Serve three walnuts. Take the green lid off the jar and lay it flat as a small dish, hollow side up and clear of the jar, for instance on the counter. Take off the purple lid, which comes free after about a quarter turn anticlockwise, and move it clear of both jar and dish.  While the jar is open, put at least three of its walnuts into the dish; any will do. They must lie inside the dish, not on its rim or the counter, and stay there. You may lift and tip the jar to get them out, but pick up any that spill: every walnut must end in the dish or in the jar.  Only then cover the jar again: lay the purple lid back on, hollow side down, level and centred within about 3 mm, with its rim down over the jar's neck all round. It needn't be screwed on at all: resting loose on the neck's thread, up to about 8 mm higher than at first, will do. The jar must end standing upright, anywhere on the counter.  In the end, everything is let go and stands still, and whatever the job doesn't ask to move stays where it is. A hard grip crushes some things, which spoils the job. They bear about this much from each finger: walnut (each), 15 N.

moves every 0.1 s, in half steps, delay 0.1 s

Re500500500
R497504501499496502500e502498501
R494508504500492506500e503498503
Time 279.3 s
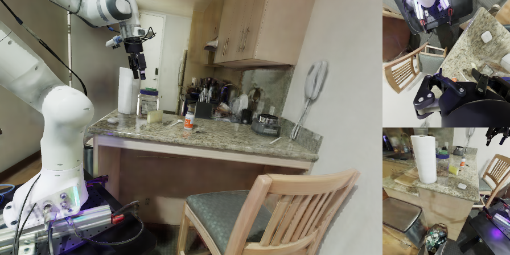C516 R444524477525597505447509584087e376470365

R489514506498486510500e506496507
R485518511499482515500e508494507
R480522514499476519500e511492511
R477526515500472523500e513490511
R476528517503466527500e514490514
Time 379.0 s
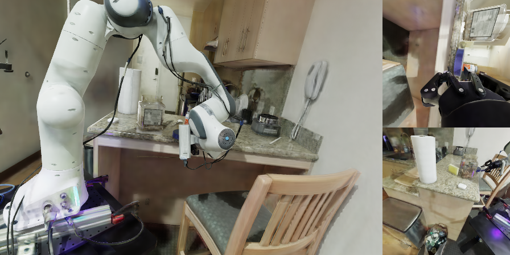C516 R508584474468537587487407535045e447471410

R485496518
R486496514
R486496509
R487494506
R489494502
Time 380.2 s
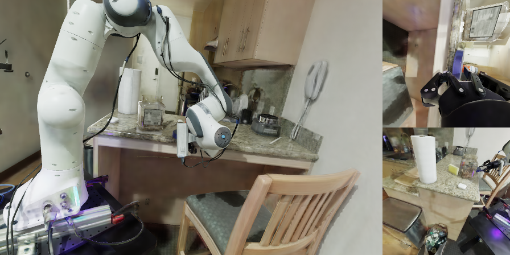C516 R505583477469537587487407535045e446470410

R501500496
R503502497
R503502499
hold
R502502501500500500472
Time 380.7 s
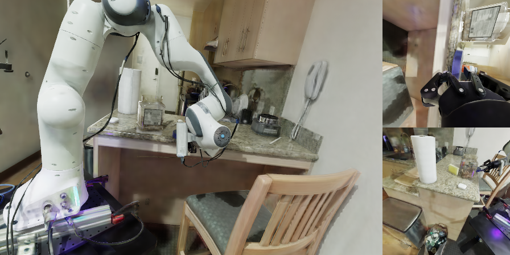C516 R505583477469537588488407535045e445470410

R502502501500500500472
R502502501500500500475
R502502501500500500485
R502502501498500499493
R502502501498500499493
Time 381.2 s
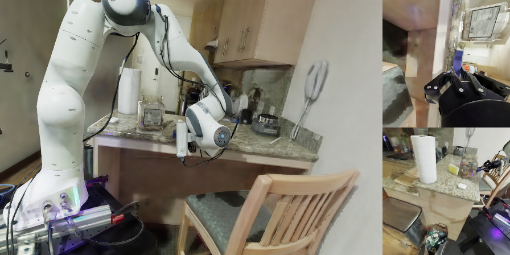C516 R505583477469537588488407535024e444469409

R502502501500500500493
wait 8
R500480500
R500456500
R500420500498500499490
R496386499496500499490
R490364498493498497490
R482354495491498496490
R474354496491496496490
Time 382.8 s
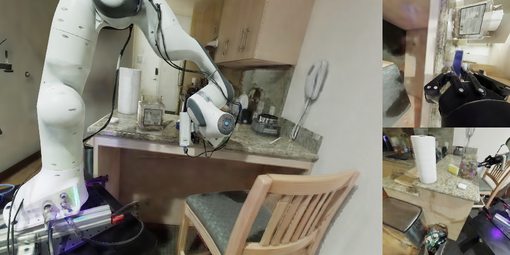C516 R508570478470538588488407536024e438466405

R465360497491496496490
R455368500490496498490
R450374502490498498490
R436382505490498498490
R426388508490498498490
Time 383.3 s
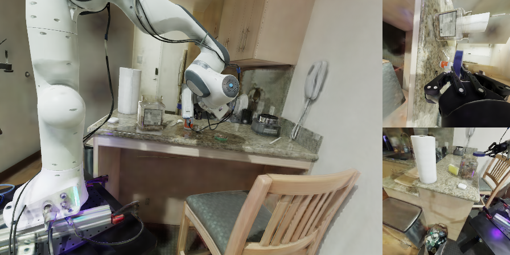C516 R505542480471542586486409540024e421460393

R403406512490498498490
R388422517490498498490
R378452517493498497490
R376474516493498497490
R391492510493498497490
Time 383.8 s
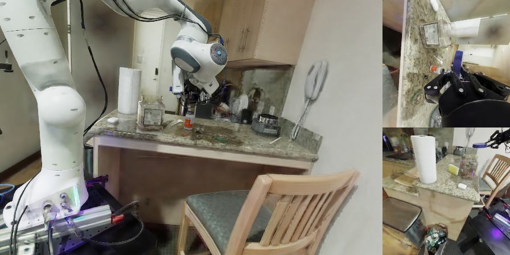C516 R490526485471546584485411543024e405459384

R394504508492498499490
R393510510492498499490
R404512510494498500490
R408512512
R417510509496500499490
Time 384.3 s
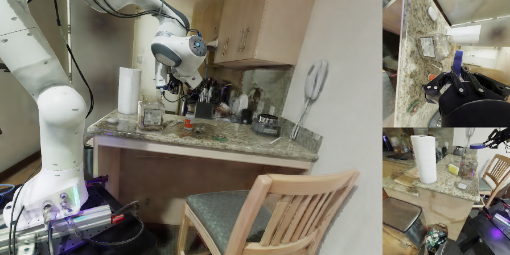C516 R474527489471550582484413547024e393461378

R426508508
R435506507
R444504506
R456502502
R461502502500500500490
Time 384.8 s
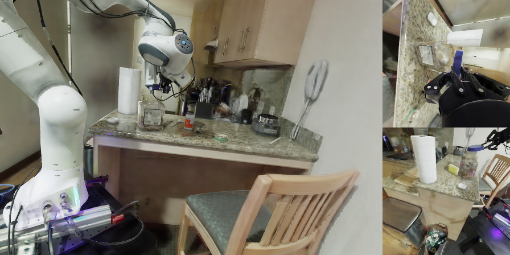C516 R465528491472551581483414548024e387463374

R464502503
R464502503497498501490
R462502505
R464502503
R470502501
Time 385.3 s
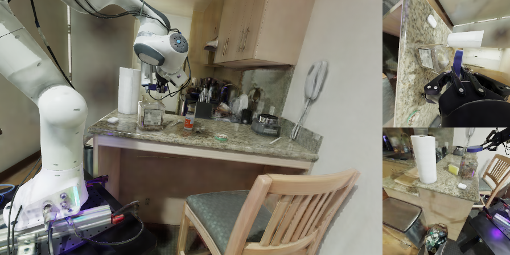C516 R462529492472553580483415550024e385464373

R474500501
R479498498
R481498499
R483498500
R483498500
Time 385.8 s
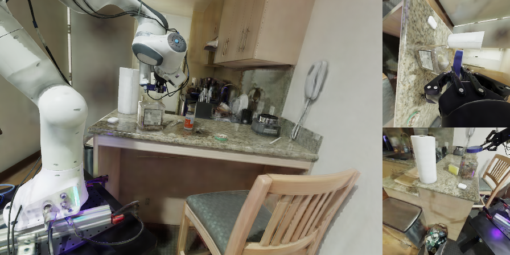C516 R460529492472553580483415550024e384465372

R485498499
R490498498
R494498498
hold
hold
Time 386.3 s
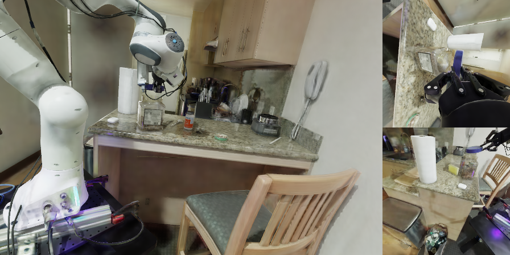C516 R458529492472552580483415550024e383465371

R504498500
hold
hold
hold
hold
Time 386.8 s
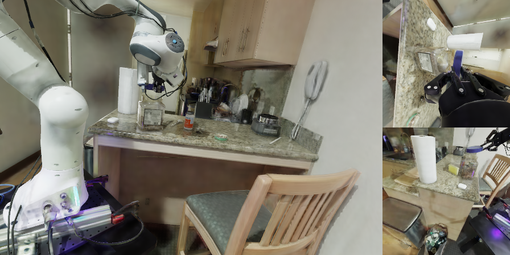C516 R458529492472552581483415549024e384465371

R502508511496494499490
R502516522495490496490
R502524529495486496490
R506530534493482495490
R510534530491484495490
R511534526491486495490
R511534517492490493490
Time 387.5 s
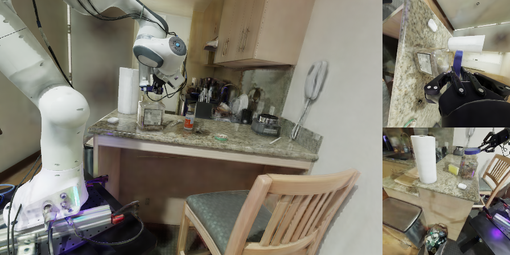C516 R457532496467553578481415550024e388463373

R508534512494492493490
R507526505494494493490
R508520501496494494490
R510514497498494493490
R512510492500494494490
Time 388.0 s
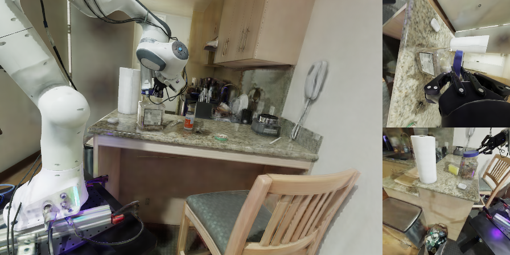C516 R458536497466555576480416551024e391462376

R513510488501496496490
R515510484
R514512482503496497490
R509512482504496500490
R506512483506494500490
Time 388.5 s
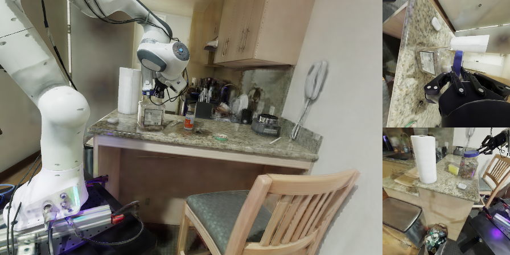C516 R459537496467554577479416550024e392462376

R506510485508494501490
R504508489510494502490
R502508490510496502490
R502512490507496503514
R502514490504496501513
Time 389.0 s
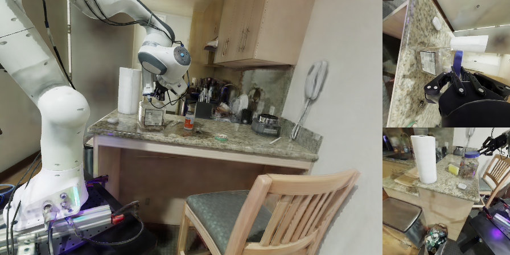C516 R460538494466551579480414547024e393461376

R501510492504494500513
R500506494503494499500
R501512492503494499500
R504520491
R504526489
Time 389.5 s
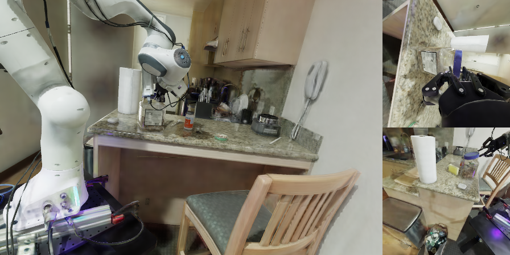C516 R461540494466551579480414547037e393461377

R506528490
R506524490
R504524491
R504528489
R505532487
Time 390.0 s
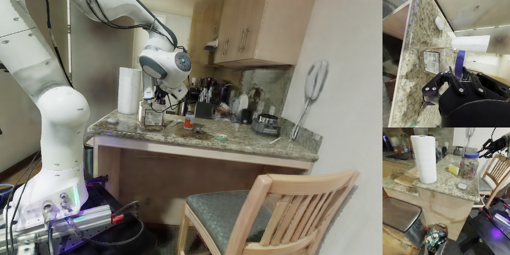C516 R461541493465550579480414546037e395461377

R506536485
R505536487
R505536487
R504534489
R504534489
